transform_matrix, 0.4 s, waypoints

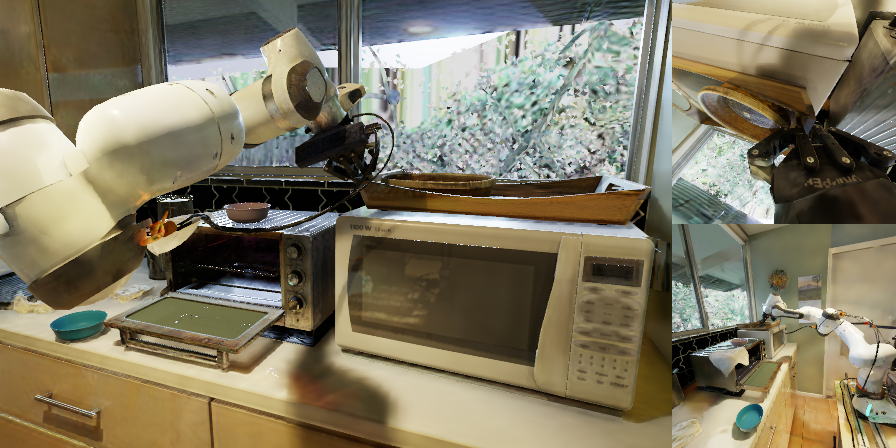R 838 -239 359, 60 -22 -77, -8 94 -33, 12. Camera 27 -604 434, 86 47 -18, 48 -88 -1
matrix: -0.800 -0.077 0.595 0.838 -0.254 0.942 -0.220 -0.239 -0.544 -0.327 -0.773 0.359; gripper: 0.012

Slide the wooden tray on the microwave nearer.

matrix: -0.802 -0.080 0.592 0.834 -0.257 0.941 -0.221 -0.240 -0.540 -0.329 -0.775 0.364; gripper: 0.000
